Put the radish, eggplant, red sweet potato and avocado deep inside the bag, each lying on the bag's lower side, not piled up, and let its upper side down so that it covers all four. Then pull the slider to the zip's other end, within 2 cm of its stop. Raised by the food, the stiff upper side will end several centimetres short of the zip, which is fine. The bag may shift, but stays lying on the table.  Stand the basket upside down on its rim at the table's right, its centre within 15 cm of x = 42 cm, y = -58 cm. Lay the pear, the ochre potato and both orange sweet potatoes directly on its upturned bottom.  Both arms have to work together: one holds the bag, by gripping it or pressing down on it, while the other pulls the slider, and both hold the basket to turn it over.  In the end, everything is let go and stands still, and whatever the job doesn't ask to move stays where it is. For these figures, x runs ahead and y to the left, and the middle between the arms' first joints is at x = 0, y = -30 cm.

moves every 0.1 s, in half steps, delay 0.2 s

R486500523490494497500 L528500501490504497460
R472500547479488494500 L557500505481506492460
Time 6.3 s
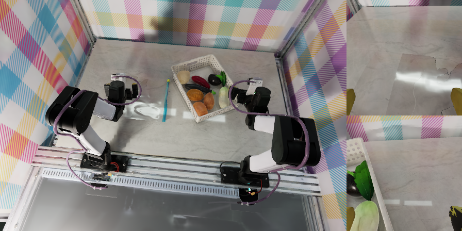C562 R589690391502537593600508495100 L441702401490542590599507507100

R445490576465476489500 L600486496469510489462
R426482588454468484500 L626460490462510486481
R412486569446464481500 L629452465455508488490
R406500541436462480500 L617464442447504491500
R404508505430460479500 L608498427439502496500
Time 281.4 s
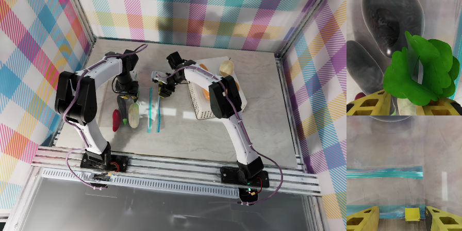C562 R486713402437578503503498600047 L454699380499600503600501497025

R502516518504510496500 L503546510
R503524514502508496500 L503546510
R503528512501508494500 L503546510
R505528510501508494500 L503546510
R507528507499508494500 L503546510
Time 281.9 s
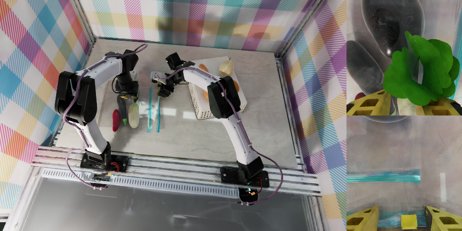C562 R484713403436576505504496600047 L454699380499600503600501497025

R509528507499508492500 L503546510
R511530505497508492500 L503546510
R510530503497508492500 L503546510
R510530503497508492500 L503546510
R510530503497508492500 L503546510
R512530503497508492500 L503546510
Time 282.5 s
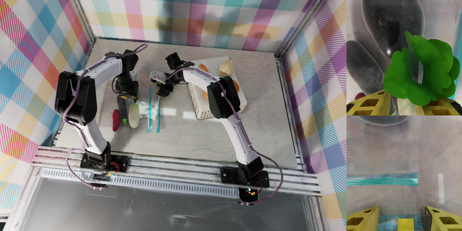C562 R484713404435576507504494600047 L454699380499600503600501497025

R512530501495508490500 L503546510
R512530501495508490500 L503546510
R512530501495508490500 L503546510
R512530501495508490500 L503546510
R512530501495508490500 L503546510
R514530501495508490500 L503546510
R512528501497508490500 L503546510
R512528501497506492500 L503546510
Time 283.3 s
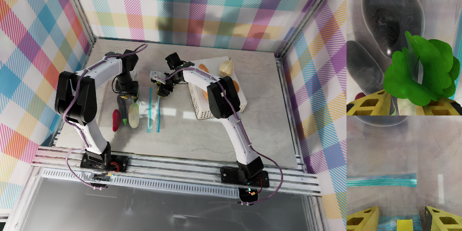C562 R484713404435576507504495600047 L454699380499600503600501497025

R512528501497506492500 L503546510
R512526499497504492500 L503546510
R512526499497504492500 L503546510
R512528499497504492500 L503546510
R512528499497504492500 L503546510
R512526499499504492500 L503546510
R512528501499504492500 L503546510
R512528501497504492500 L503546510
R512516499497504492460 L503546510
R512506499497504492460 L503546510
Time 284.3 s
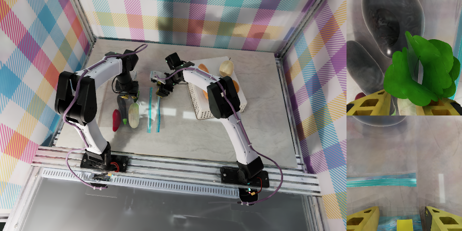C562 R484713404435576507505495600047 L454699380499600503600501497025

R512506501499504492475 L503546510
R514506501499504492487 L503546510
R514506501499504492487 L503546510
R514506501499504492488 L503546510
R513504491499504492490 L503546510
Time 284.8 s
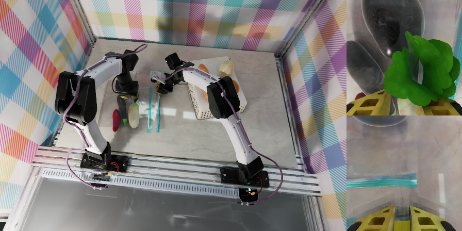C562 R483714404435576507505495600014 L454699380499600503600501497025

R512502479499504492490 L503546510
R512502459497504492490 L503546510
R510504439497504492490 L503546510
R510504421497504492490 L503546510
R509504407499504492490 L503546510
R506502401499504492490 L503546510
R504502399499504492490 L503546510
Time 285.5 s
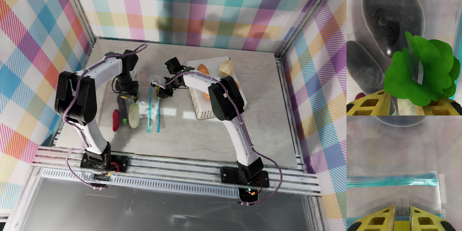C562 R483713394435575507505495600014 L454699380499600503600501497025

R504504399499504492490 L503546510
R504504397499504492490 L503546510
R504504395499504492490 L503546510
R504504395497504492490 L503546510
R502504393497504492490 L503546510
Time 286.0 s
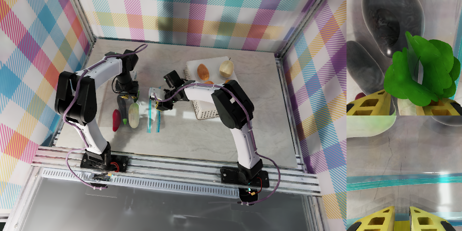C562 R483713375435576507505495600014 L454699380499600503600501497025

R502506393499504494490 L503546510
R502506391499504494490 L503546510
R500506392499504494490 L503546510
R499506404500504496490 L503546510
R499506412 L503546510
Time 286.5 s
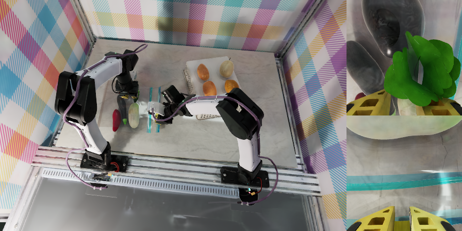C562 R483713357437577508506495600014 L454699380499600503600501497025

R499506426 L503546510
R500506436 L503546510
R503506443 L503546510
R506508439497496494490 L503546510
R509508443495494494490 L503546510
